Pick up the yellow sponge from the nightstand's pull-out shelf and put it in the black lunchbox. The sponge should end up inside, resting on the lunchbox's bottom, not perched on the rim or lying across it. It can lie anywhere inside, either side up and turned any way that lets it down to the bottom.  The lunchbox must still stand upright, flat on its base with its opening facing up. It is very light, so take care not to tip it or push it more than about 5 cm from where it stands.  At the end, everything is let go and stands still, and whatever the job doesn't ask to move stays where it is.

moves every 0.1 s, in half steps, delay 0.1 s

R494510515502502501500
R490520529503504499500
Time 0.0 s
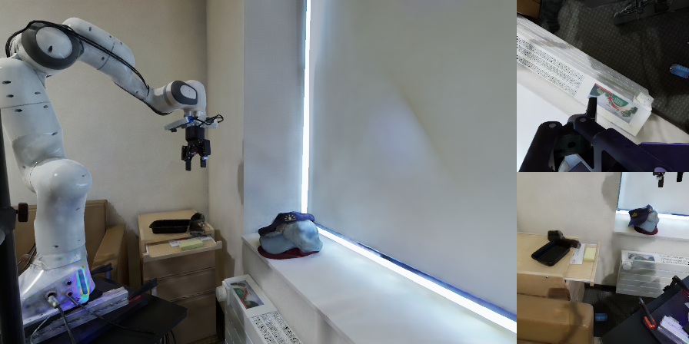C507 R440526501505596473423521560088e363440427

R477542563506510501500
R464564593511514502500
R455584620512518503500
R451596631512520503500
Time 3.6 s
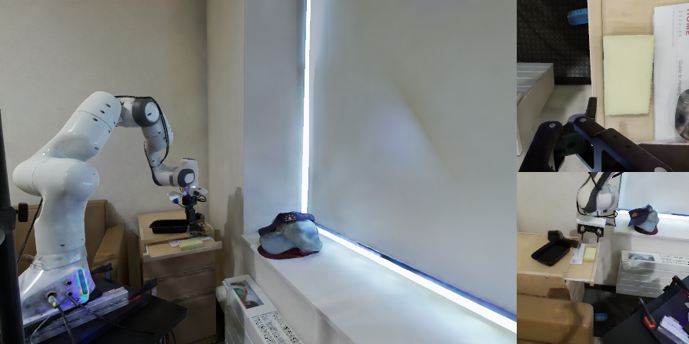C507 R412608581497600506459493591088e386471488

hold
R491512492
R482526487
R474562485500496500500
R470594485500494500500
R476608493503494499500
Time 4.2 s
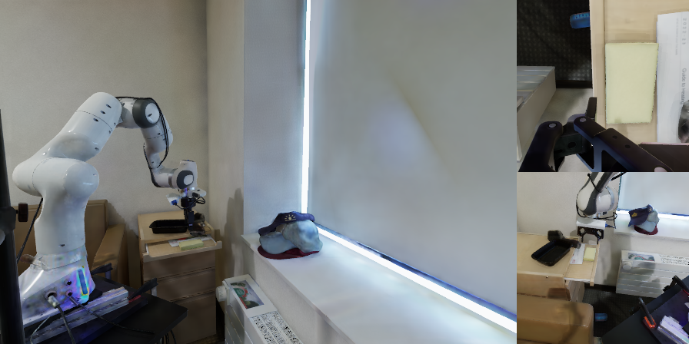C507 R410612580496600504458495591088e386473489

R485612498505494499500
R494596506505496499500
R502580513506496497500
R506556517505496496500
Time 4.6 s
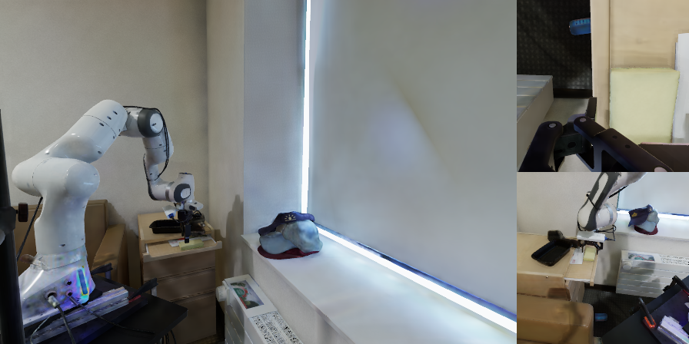C507 R406628577496600504457495590088e387481494

R508538518505496496500
R507522516505496496500
R505510515506496497500
R506504510506496497500
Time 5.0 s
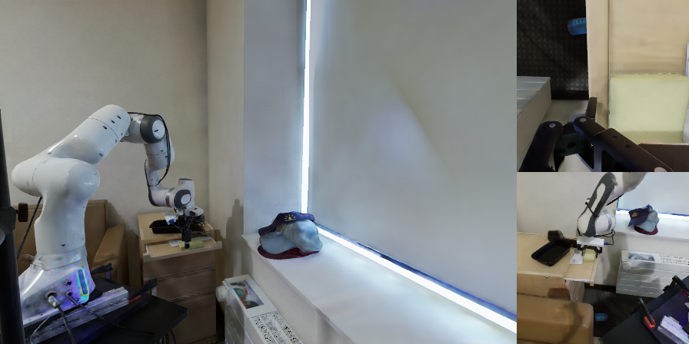C507 R406634578496600504457495590088e387485497

R506502510504496498500
R505504507504496498460
R505504507504496498460
R504506505504496498460
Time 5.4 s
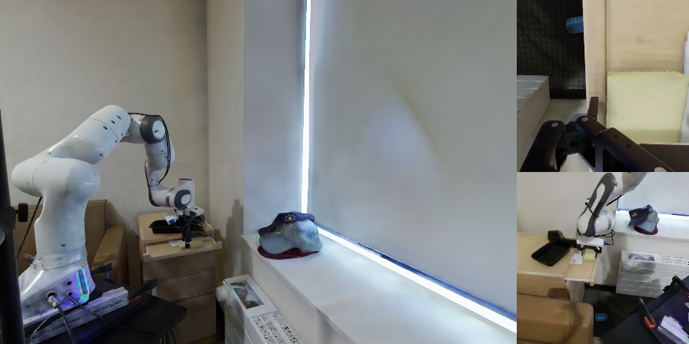C507 R406634579496600505457494590081e387486497

R503506502503496499460
R502504501501496498460
R503502499501496498460
R503500499500498500460
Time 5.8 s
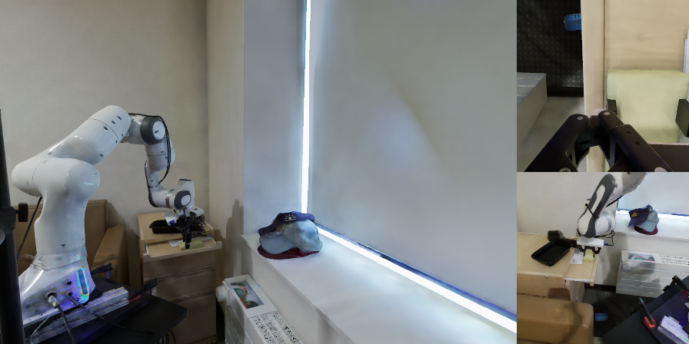C507 R407634580497600506456493590057e387486497

R500486500500500500460
R500470500
R495434504
R490400506
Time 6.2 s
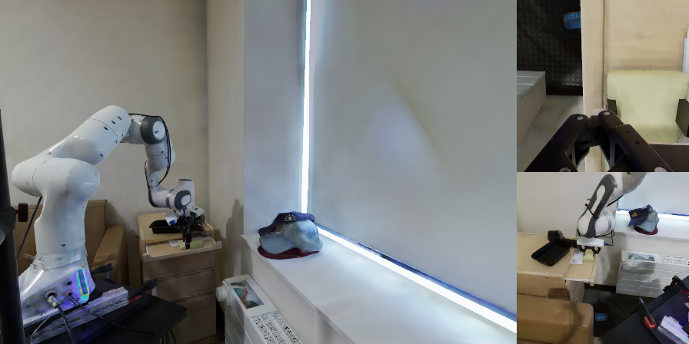C507 R407634580497600506455493589057e387485497

R470360520497508501490
R448334525495516501490
R418336545493526500490
R397350560492532502490
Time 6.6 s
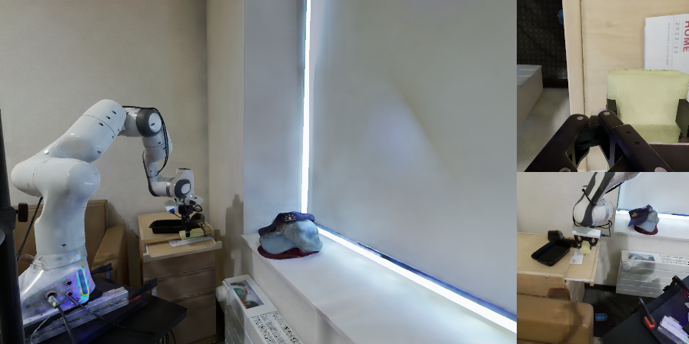C507 R405618587498600508458492590057e384479494

R382388579493538500490
R375422594493540500490
R376468601491540499490
R381500609490538501490
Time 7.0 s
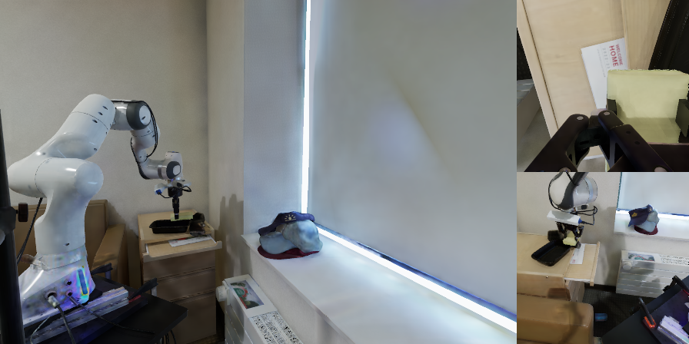C507 R387600600499600507471493596057e374475494

R402534600493532500490
R421554591495528501490
R449556567495520501490
R469548549495516501490
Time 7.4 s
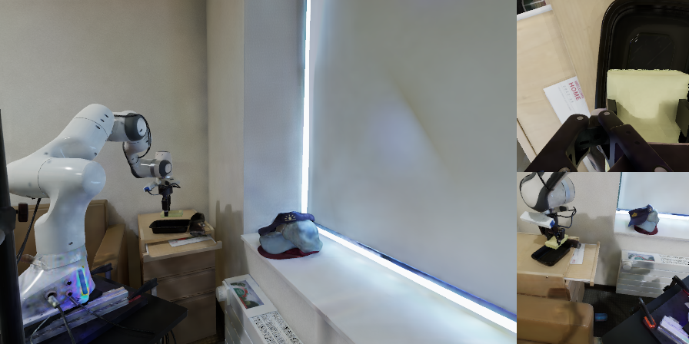C507 R371603613501600505484495599057e366485501

R485526530496512502490
R492508518496510502490
R495494509496508502490
R494490503496508502490
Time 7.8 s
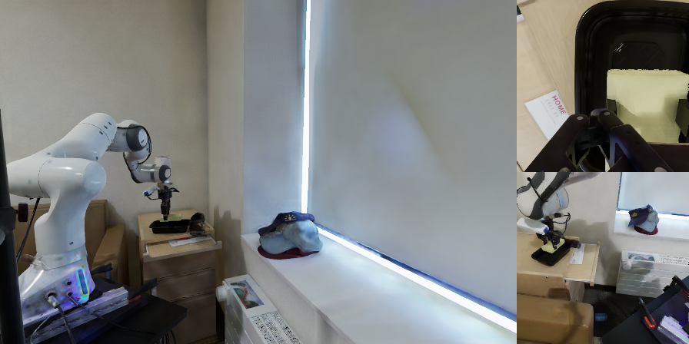C507 R369609618501600505486495599057e365494505

R491490499496508502490
R490492497496508502490
R490494497496506502490
R492496498
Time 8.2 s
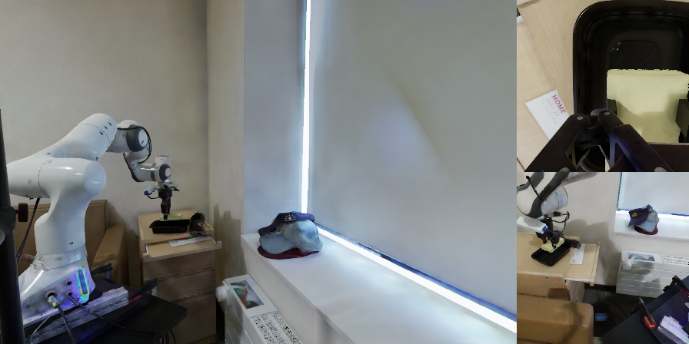C507 R369607618501600504488496599057e365495505

R496500500
hold
hold
hold
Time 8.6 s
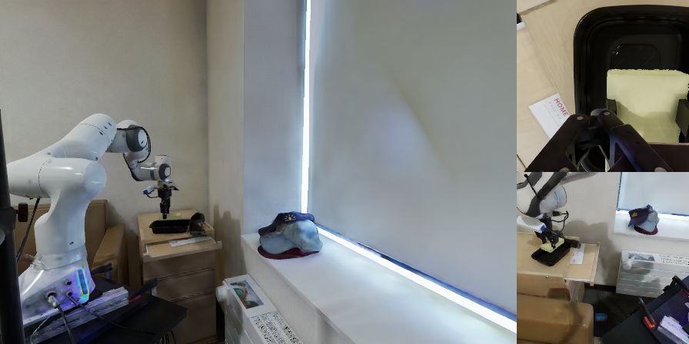C507 R368607618500600503490497599057e364495505

hold
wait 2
R497514505
R494528510
R494556510
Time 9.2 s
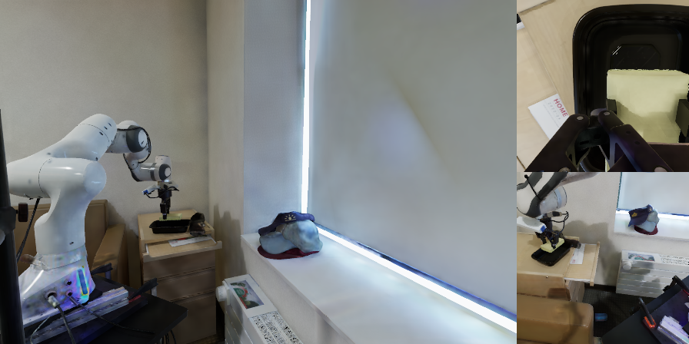C507 R368608618500600503490497599057e364496505

R496578511503500499490
R498580511
R499574513
R501554514
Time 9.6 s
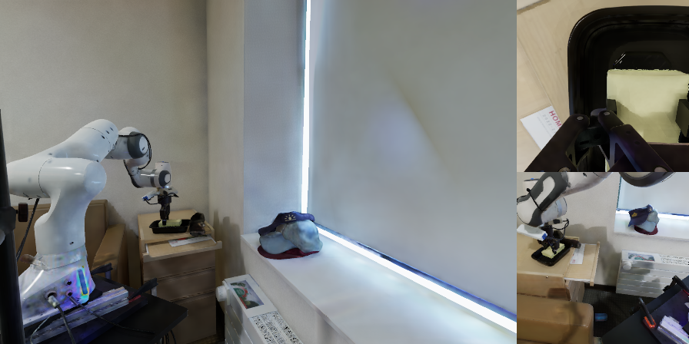C507 R367618618500600502489498599057e364502507

R500536516505502499490
R502516517505502499490
R500506516
R501500514
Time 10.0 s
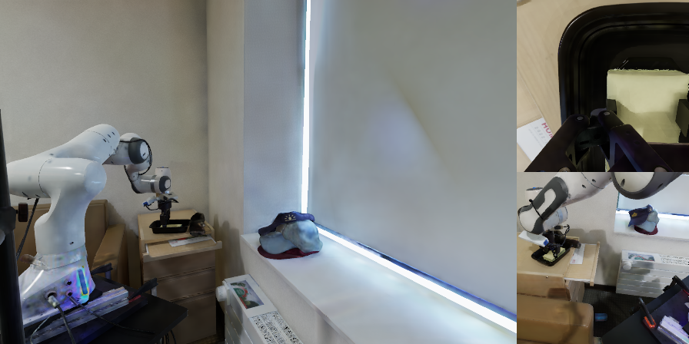C507 R367624618500600502490498599057e364507508

R501500510
R502500508
R502502508
R501502505
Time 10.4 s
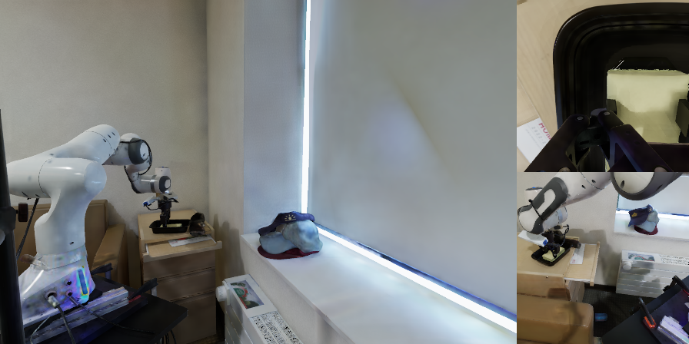C507 R367624619501600503490497599057e364507508

R501502505
hold
hold
R500498500500500500522
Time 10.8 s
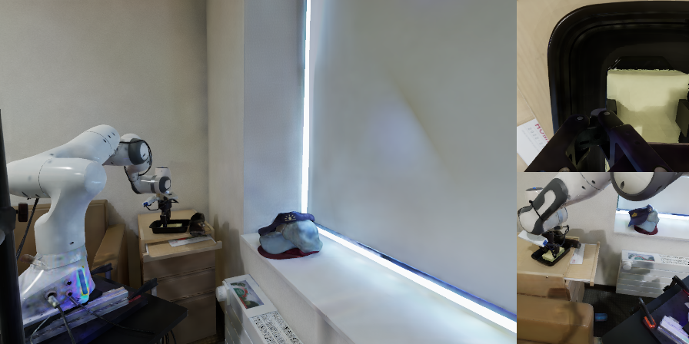C507 R367624620501600504490496599057e364508508

R501496498500500500523
R501490498500500500523
R501482498500500500516
R501462498500500500507
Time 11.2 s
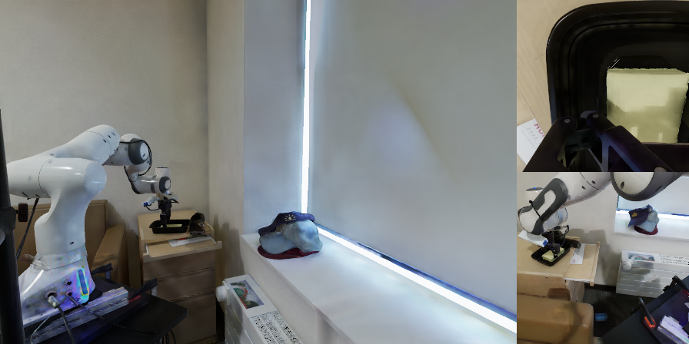C507 R367624620501600505490495599076e364507508

R500442496
R500412493
R499388486
R500368465495500501500
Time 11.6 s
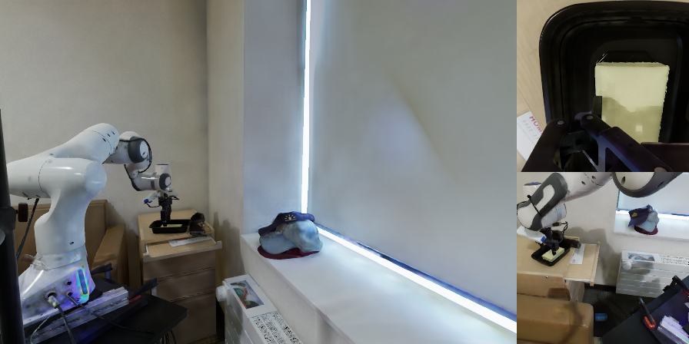C507 R367617623501600507490493599080e364504508

R499356446493500500500
R500378433490500501500
R498402425490500501500
R498442432490498501500
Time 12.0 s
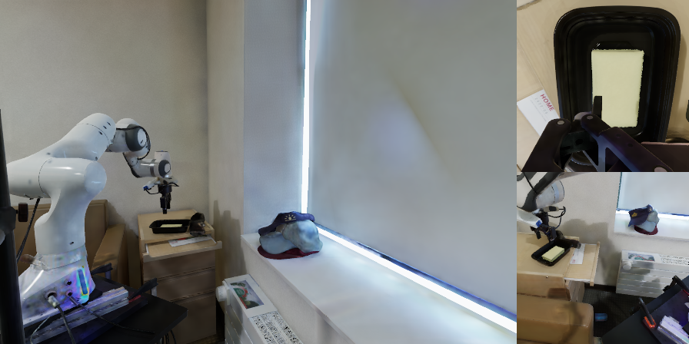C507 R367599623501600509491492599080e364493504

R498472441490498501500
R499490451490498501500
R499496458493498500500
R498494464493498500500
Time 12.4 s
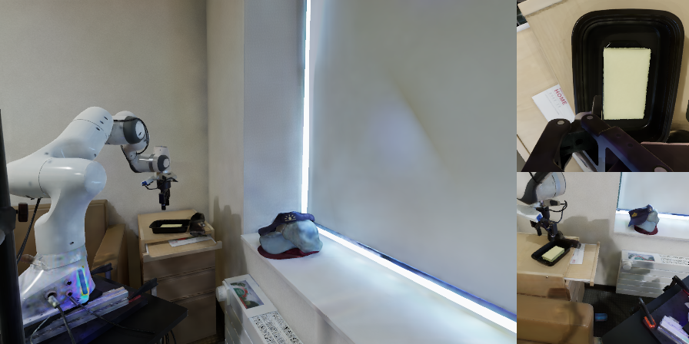C507 R367595619501600507491493599080e364487502

R498490468
R497488473
R499490478
R499494486
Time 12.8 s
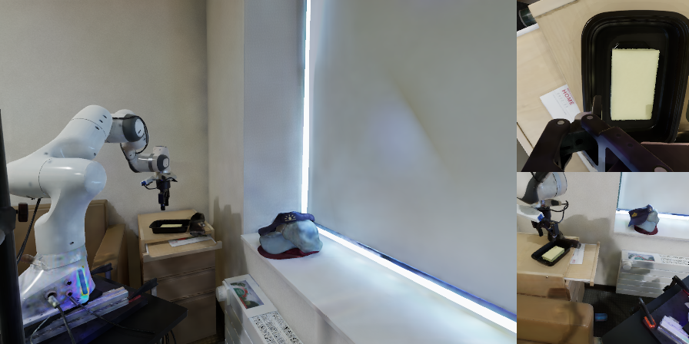C507 R367594616501600505491495599080e364485501

R500500493
R498504499
R499506502
R500504504
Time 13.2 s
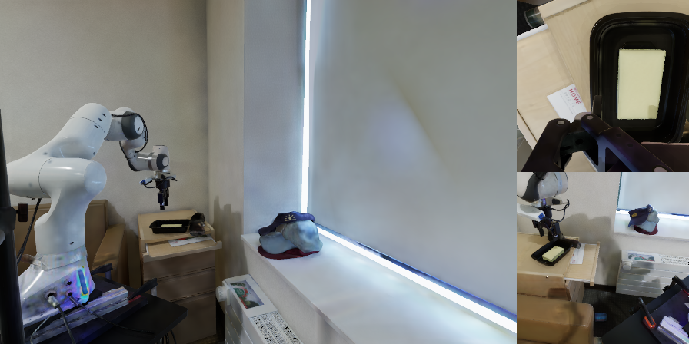C507 R367593614501600504491496599080e364483500

R499502506
R499502506
R499502506
R500502507
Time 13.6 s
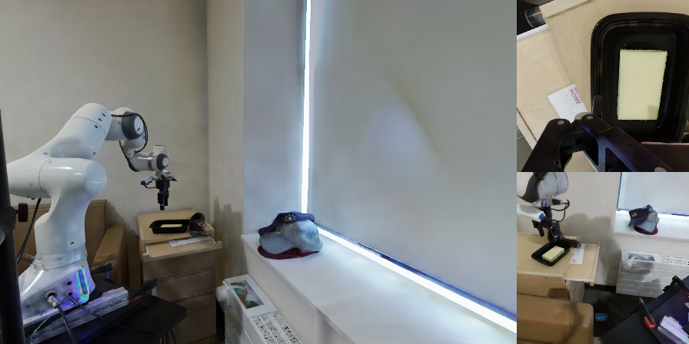C507 R367593614501600504490496599080e364483500

R500502507
R500502507
R500502507
R500502507
R500502507
R501504505
R500504504
R501504503
hold
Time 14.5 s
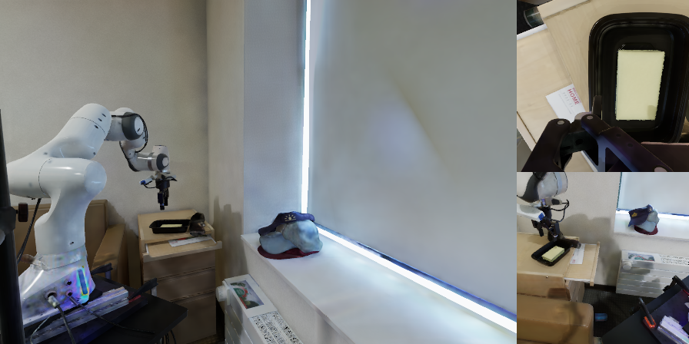C507 R367594615500600504490496599080e364483500

hold
hold
hold
hold
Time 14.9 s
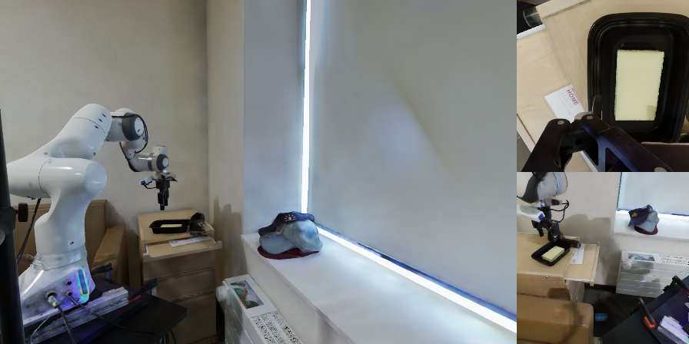C507 R367594615500600504490496599080e364484500

done
